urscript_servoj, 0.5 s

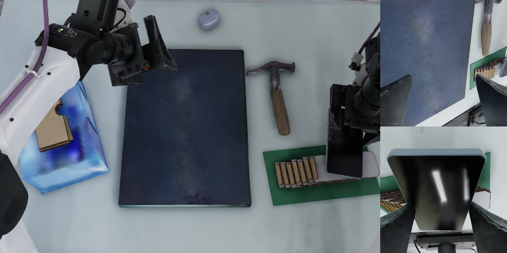R joints -7 110 83 -63 0 2, 320 -342 75, 1 0 -100, -15 -99 0, 70. L joints -18 109 94 -39 21 -34, 420 83 176, 42 -51 -75, 2 -82 57, 83. Camera -4 2 880, 39 1 -92, 2 -100 0
servoj([-0.1144, 1.9129, 1.4449, -1.0946, -0.0012, 0.0358]) # right
rq_move(46) # right
servoj([-0.3224, 1.9082, 1.6492, -0.6845, 0.3588, -0.5957]) # left
rq_move(5) # left

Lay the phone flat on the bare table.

servoj([-0.1359, 2.1945, 1.8716, -1.2691, 0.0018, 0.0196]) # right
rq_move(76) # right
